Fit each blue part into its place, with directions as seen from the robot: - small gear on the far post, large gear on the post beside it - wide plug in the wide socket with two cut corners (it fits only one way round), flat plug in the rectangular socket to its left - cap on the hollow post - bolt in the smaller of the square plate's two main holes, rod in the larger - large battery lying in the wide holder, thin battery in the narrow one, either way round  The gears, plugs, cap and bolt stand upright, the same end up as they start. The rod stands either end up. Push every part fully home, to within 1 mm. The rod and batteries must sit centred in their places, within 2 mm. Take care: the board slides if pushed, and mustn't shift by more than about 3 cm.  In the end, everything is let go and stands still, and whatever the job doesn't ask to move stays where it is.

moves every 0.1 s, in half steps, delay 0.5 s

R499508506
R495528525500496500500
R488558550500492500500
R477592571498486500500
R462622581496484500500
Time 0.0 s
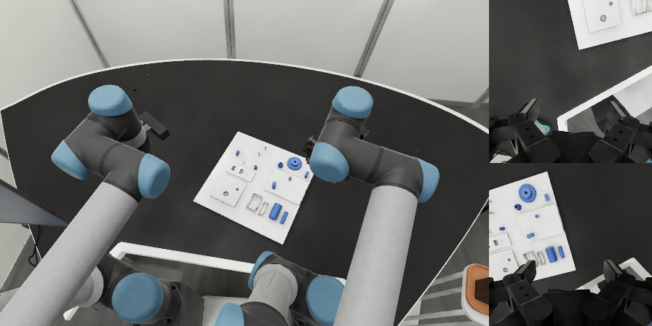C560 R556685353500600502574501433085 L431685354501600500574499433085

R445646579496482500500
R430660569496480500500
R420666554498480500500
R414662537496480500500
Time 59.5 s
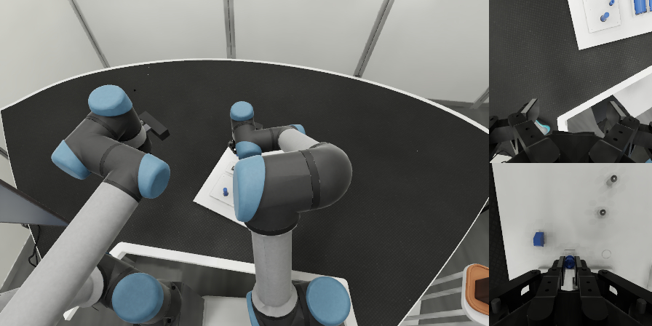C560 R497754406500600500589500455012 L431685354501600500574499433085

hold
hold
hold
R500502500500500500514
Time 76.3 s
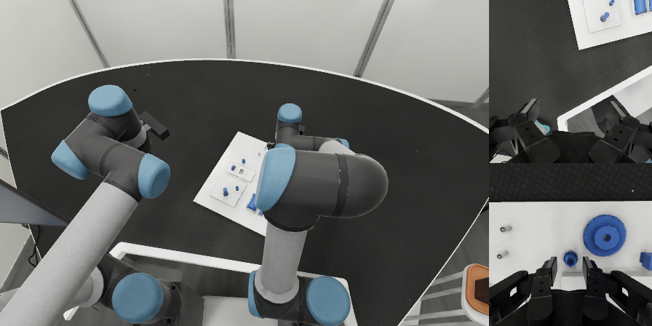C560 R536753403500600500589500455033 L431685354501600500574499433085

R500508500
R500520498
R500526498
R500520498
R500510498
R500504498
R500504498
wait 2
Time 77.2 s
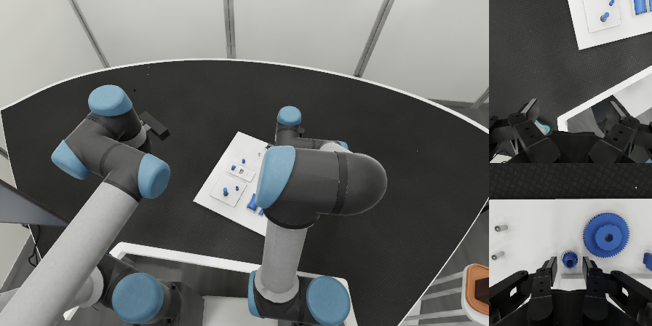C560 R536756403500600501589500455033 L431685354501600500574499433085

hold
R500502500498500500467
R500502500498500500467
R500500502500500500468
R500500502500500500484
R500500500500500500486
R500500500500500500486
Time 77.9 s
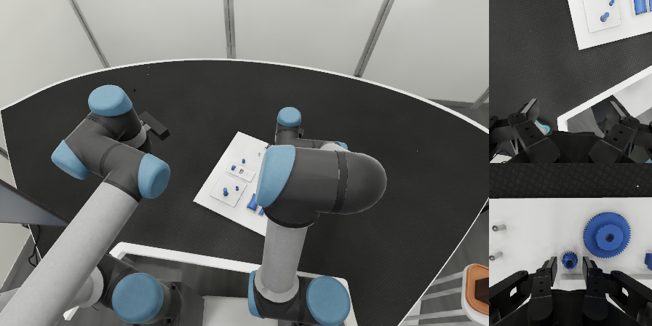C560 R536757403500600500589500455032 L431685354501600500574499433085

R500500500500500500486
hold
hold
hold
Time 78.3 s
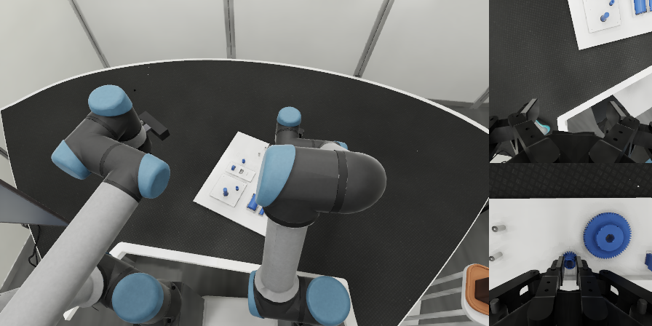C560 R536757403500600500589500455014 L431685354501600500574499433085

hold
hold
hold
hold
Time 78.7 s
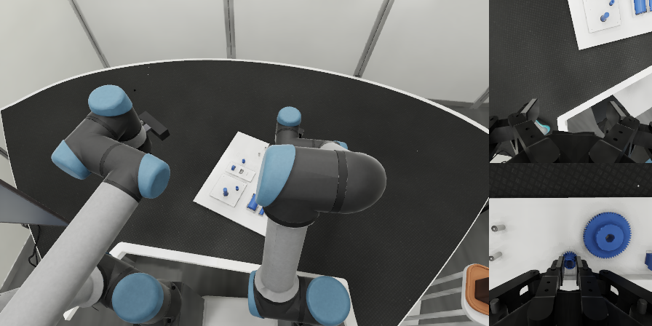C560 R536757403500600500589500455014 L431685354501600500574499433085

hold
R500486500
R500462502
R500450502
R500464502
R500484502
R500494502
R500496502
R500496502
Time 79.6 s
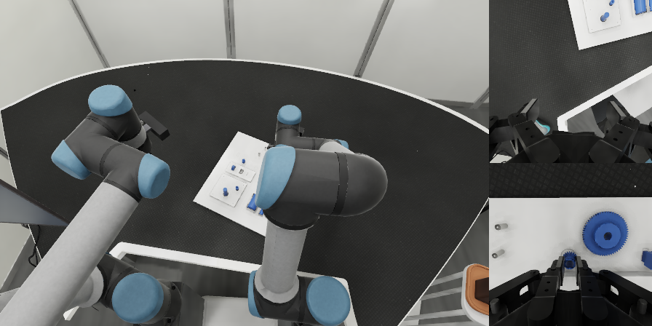C560 R536752403500600499589500455014 L431685354501600500574499433085

R500496502
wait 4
R483498528
R444496586
R403498631
R402504619
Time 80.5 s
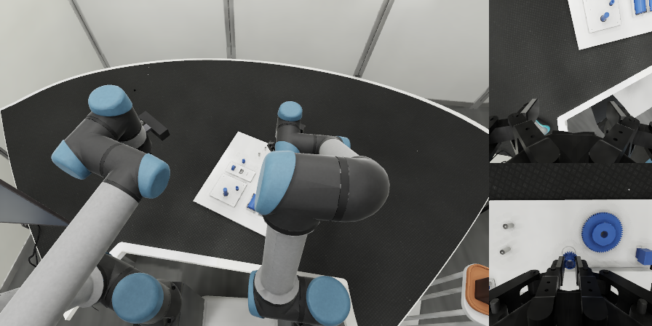C560 R536751403500600500589500455014 L431685354501600500574499433085

R443506561
R482506514
R498506496
R498506496
R498506498
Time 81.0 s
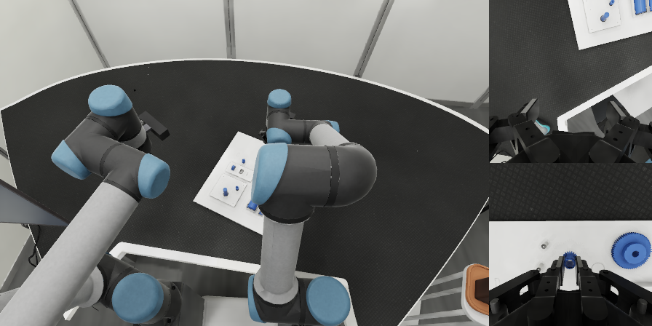C560 R523749421500600500589500455014 L431685354501600500574499433085

R498506496
R498504498
hold
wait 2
R500504500
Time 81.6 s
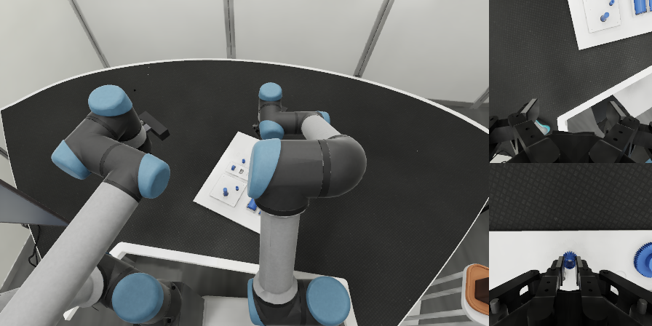C560 R521750423500600500589500455014 L431685354501600500574499433085

R500506500
R500506500
R500506498
R500508498
R500508498
R500508500
R500508500
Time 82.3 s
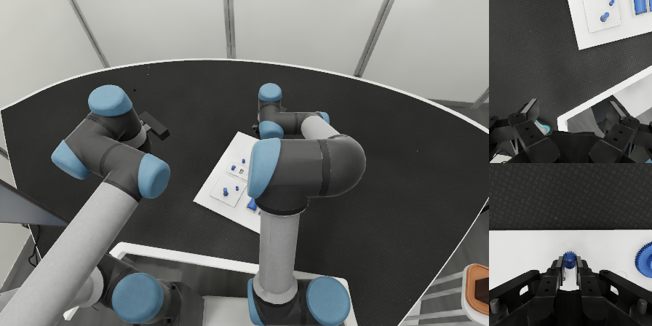C560 R520751423500600500589500455014 L431685354501600500574499433085

R500506500
R500506500
R500506500
R500506500
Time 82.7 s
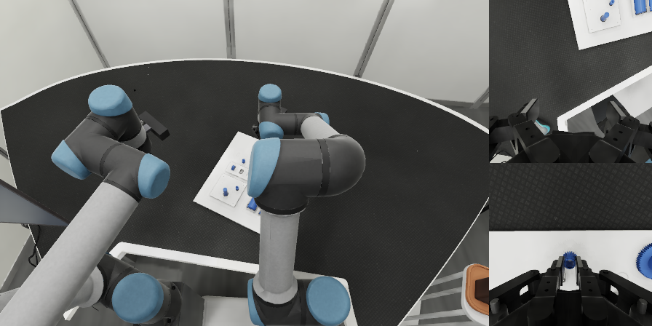C560 R520751423500600500589500455014 L431685354501600500574499433085

hold
hold
hold
hold
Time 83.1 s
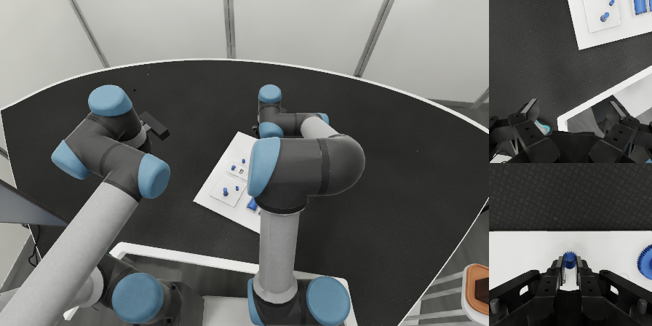C560 R520752424500600500589500455014 L431685354501600500574499433085

R500504498
R500508498
R500510500
R500510500
R500510500
R500510500
R500510500
R500510500
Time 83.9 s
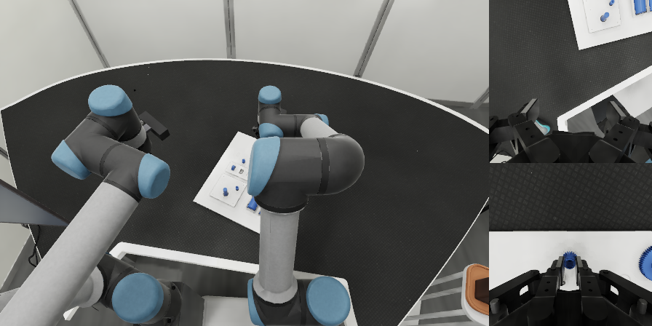C560 R520754423500600500589500455014 L431685354501600500574499433085

R500508500
R500506500
R500502500500500500535
R500500500500500500535
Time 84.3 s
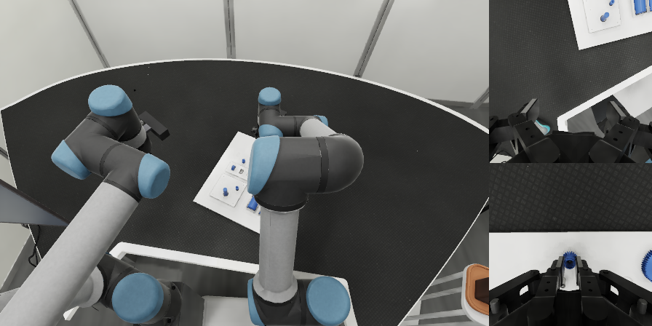C560 R520756423500600500589500455014 L431685354501600500574499433085

R500500500500500500535
R500500500500500500524
R500500500500500500512
hold
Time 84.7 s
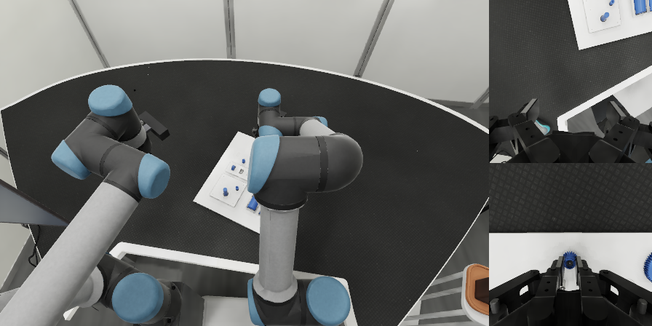C560 R520757423500600500589500455014 L431685354501600500574499433085

hold
hold
hold
hold
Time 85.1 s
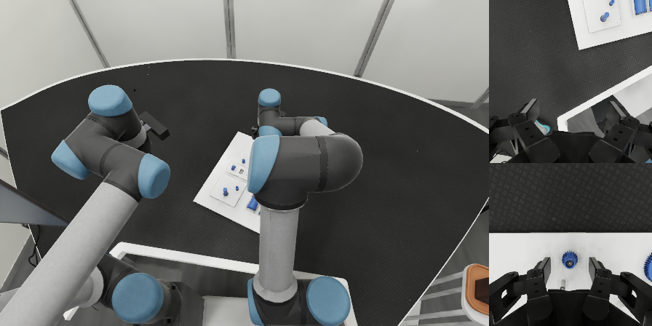C560 R520757423500600500589500455049 L431685354501600500574499433085

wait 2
R500488500
R500476500
R500466502
R500470504
R500480504
R500488504
R501490506
R500490504
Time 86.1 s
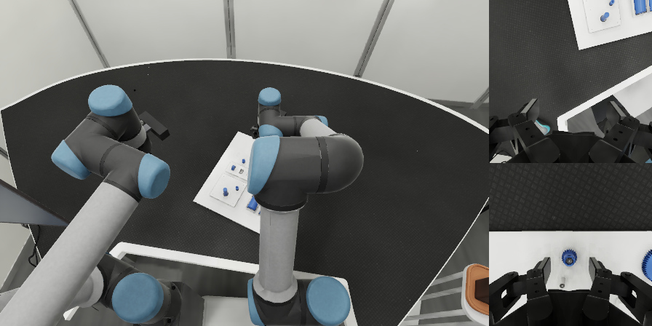C560 R520754423500600499589499455049 L431685354501600500574499433085

R500490504
R500494504
hold
hold
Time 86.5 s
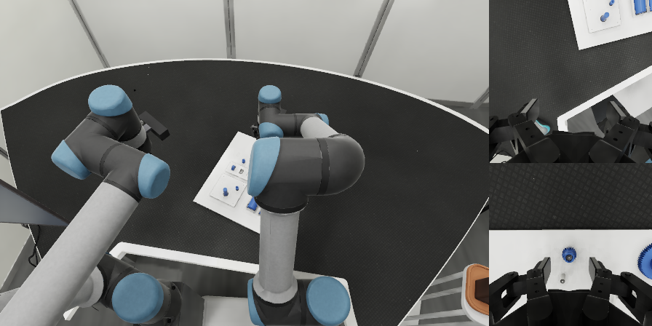C560 R520753423500600499589499455049 L431685354501600500574499433085

hold
hold
R544502480
R631508435
